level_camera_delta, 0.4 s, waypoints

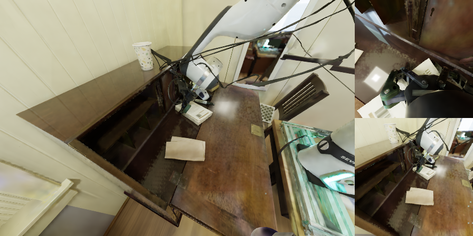R -20 449 546, -58 81 -5, -11 -2 99, 88. Camera 454, -3 69 72, 100 5 0

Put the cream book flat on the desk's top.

R570500440498483498500
